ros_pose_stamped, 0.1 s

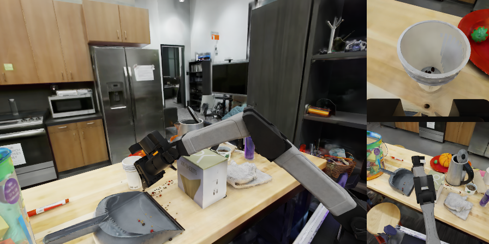R 554 282 31, 74 18 -64, 24 -97 1, 20. Camera 5 548 449, 74 -62 -27, -65 -76 -4
pose: {position: {x: 0.5537, y: 0.2825, z: 0.0315}, orientation: {x: -0.900, y: -0.112, z: -0.419, w: 0.045}}
gripper: {position: 0.0201}

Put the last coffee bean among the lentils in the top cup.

pose: {position: {x: 0.5603, y: 0.2820, z: 0.0350}, orientation: {x: -0.894, y: -0.095, z: -0.436, w: 0.050}}
gripper: {position: 0.0207}
